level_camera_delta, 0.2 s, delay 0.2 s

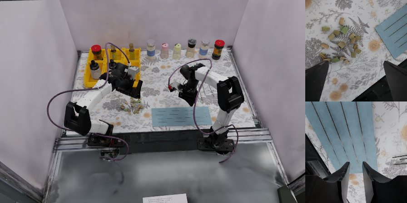R 219 1065 803, -18 98 -7, 17 10 98, 22. L -113 998 819, 45 77 46, 83 -17 -53, 91. Camera 1155, 0 79 61, 100 0 0

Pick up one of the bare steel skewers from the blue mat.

R513547508508475482500 L471556509499510523500
